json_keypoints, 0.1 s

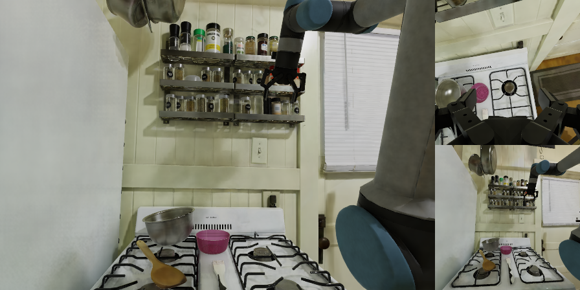R 477 -3 516, 42 -8 -90, -44 -89 -12, 85. Camera -163 500 294, 92 -39 8, -39 -92 2
{"arm": {"points": [426.6, 6.8, 624.2, 500.0, 43.6, 522.1, 454.0, -49.9, 509.3]}}

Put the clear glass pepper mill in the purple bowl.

{"arm": {"points": [465.4, 22.5, 723.0, 556.2, 62.1, 637.3, 525.3, -37.2, 623.1]}}
